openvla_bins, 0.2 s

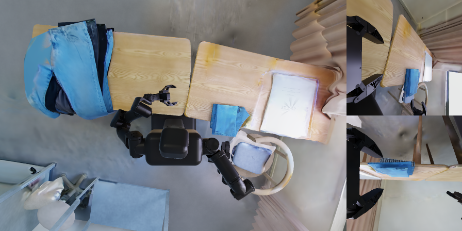R 403 186 1560, 9 -98 17, 2 -17 -99, 94. L 32 -149 1458, 80 -14 58, 8 99 13, 94. Camera 1600, 0 13 -99

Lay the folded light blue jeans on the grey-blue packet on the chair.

127 126 139 137 130 127 255 128 128 128 128 128 128 255
